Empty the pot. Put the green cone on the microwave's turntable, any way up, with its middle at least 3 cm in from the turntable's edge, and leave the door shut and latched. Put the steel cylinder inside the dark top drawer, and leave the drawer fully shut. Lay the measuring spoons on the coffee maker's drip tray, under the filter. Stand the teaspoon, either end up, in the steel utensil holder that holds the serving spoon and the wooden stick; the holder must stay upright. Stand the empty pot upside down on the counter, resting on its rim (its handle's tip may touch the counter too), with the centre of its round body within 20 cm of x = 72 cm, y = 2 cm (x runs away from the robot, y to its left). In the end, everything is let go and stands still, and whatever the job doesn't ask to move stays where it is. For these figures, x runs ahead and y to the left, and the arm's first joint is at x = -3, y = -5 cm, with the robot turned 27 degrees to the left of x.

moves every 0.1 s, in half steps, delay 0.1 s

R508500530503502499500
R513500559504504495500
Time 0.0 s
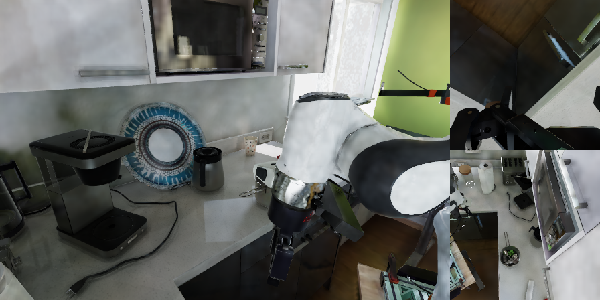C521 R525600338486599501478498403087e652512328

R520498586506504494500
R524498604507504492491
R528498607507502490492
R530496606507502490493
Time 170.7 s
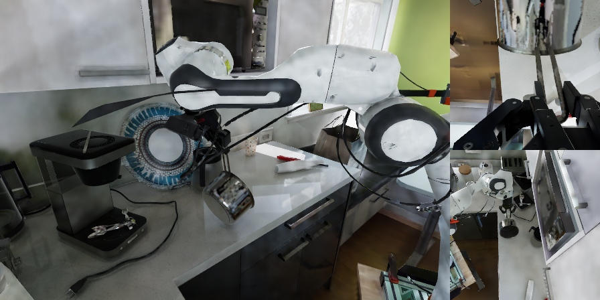C521 R499570424534589530434501575028e583529358

R557528532483502520490
R567522535480500523490
R572526539477498526490
R575528542475496528490
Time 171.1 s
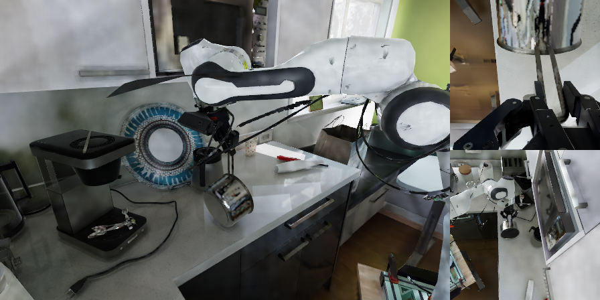C521 R506573431525595521436500577028e592523359

R578524545475496528490
R579520548477496526490
R559514531484496518490
R558514530484494518490
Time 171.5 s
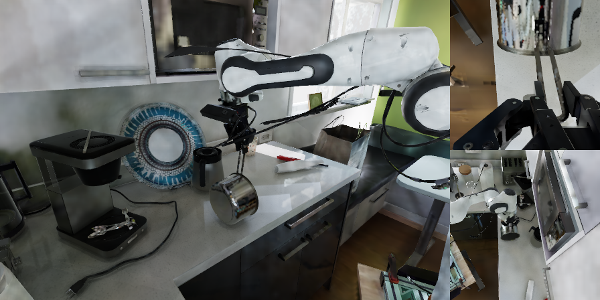C521 R517574440512599510436500577028e602518359

R557516532484494518490
R541518523485494514490
R551518532481496519490
R555522540478496523490
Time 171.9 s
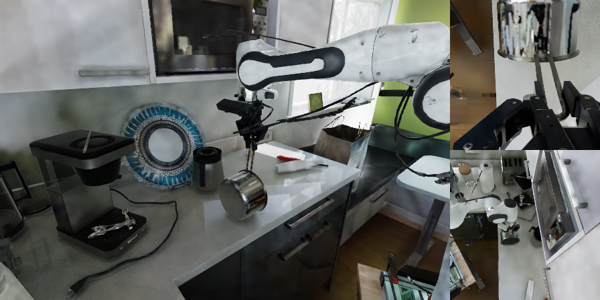C521 R525574445503600503436500577028e608516360

R548522536481496521490
R556526542480496523490
R559530546478496525490
R551532539478496523490
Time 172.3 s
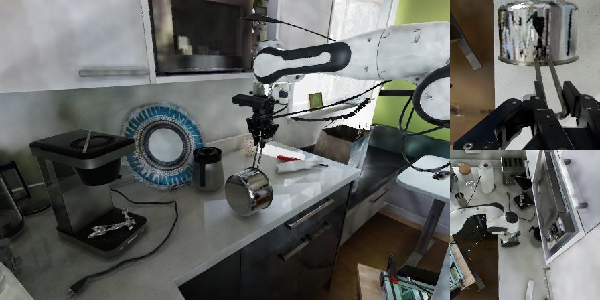C521 R533574452491599494436499576028e611515361

R555538544478496525490
R557544547475496526490
R551546545476496524490
R552554550474496523490
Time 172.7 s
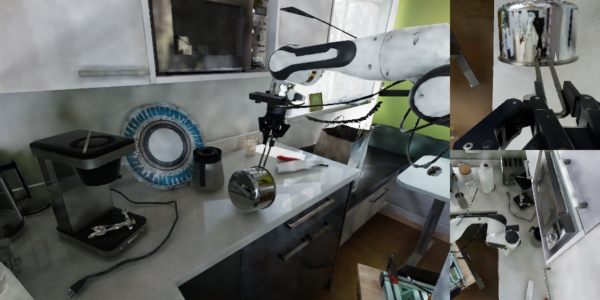C521 R543576459477596484436497577028e614515365

R553562552471496525490
R545562550475496521490
R545572552472494523490
R542580553472494523490
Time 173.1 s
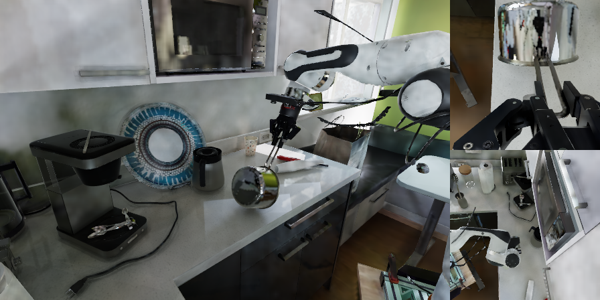C521 R552580466464590474436496577028e616518371

R537582549473494521490
R535592549470494522490
R533598548470492524490
R529598542470492522490
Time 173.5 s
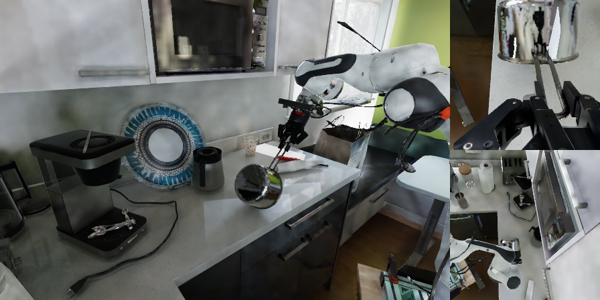C521 R560588473452580465437496577028e617523381

R529602542470492524490
R529604540470492524490
R526596537471492525490
R522598536471494525490
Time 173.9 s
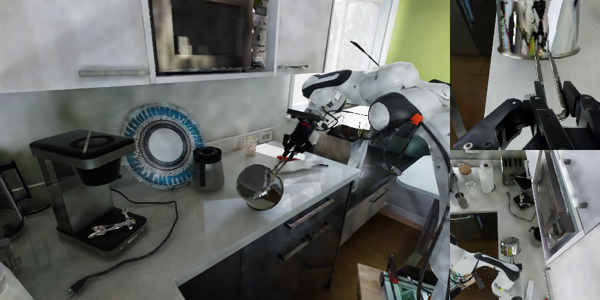C521 R567600479443569455437498577028e618532393

R521600534471494527490
R516594530473494527490
R515596528473492527490
R513596525475492528490
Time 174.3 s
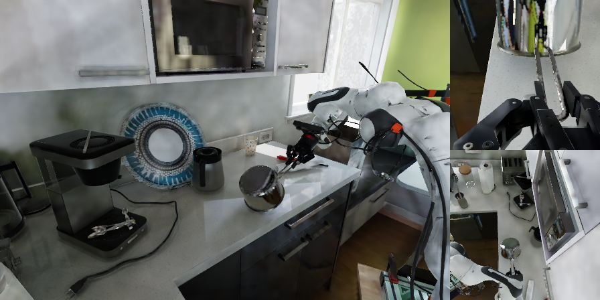C521 R571612483435555448437499578028e621544404

R507574519481494521490
R503570516484494518490
R502562513485494514490
R499550510488494513490
